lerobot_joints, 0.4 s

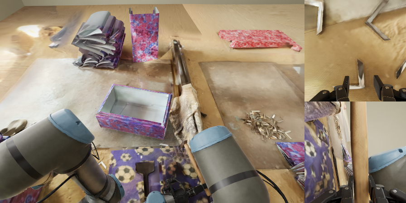R joints 12 -118 -128 -114 84 100, 141 -215 148, 33 -94 0, -16 -6 98, 28. L joints -46 -97 -146 -27 92 57, 326 484 36, 0 0 -100, -23 -97 0, 48. Camera -80 52 1005, 68 -2 -73, -3 -100 0
{"right_j1.pos": 11.8, "right_j2.pos": -117.7, "right_j3.pos": -127.6, "right_j4.pos": -113.6, "right_j5.pos": 83.7, "right_j6.pos": 99.7, "right_grip.pos": 32, "left_j1.pos": -45.8, "left_j2.pos": -96.8, "left_j3.pos": -145.8, "left_j4.pos": -27.3, "left_j5.pos": 91.9, "left_j6.pos": 57.5, "left_grip.pos": 54}

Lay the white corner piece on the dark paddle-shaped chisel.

{"right_j1.pos": 11.8, "right_j2.pos": -117.7, "right_j3.pos": -127.6, "right_j4.pos": -113.6, "right_j5.pos": 83.7, "right_j6.pos": 99.7, "right_grip.pos": 0, "left_j1.pos": -45.6, "left_j2.pos": -98.3, "left_j3.pos": -146.2, "left_j4.pos": -25.6, "left_j5.pos": 91.8, "left_j6.pos": 57.2, "left_grip.pos": 34}
